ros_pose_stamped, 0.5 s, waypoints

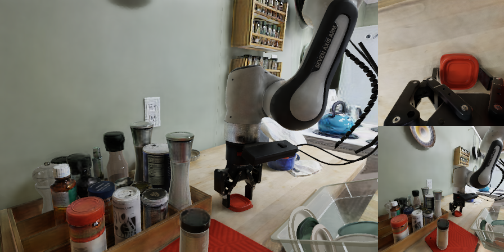R 369 309 9, 0 0 -100, 21 98 0, 74. Camera 61 764 325, 73 -65 -21, -67 -74 1
pose: {position: {x: 0.3688, y: 0.3090, z: 0.0086}, orientation: {x: -0.106, y: -0.994, z: 0.002, w: 0.002}}
gripper: {position: 0.0743}

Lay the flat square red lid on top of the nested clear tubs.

pose: {position: {x: 0.3696, y: 0.3095, z: 0.0177}, orientation: {x: -0.105, y: -0.994, z: 0.002, w: 0.002}}
gripper: {position: 0.0283}
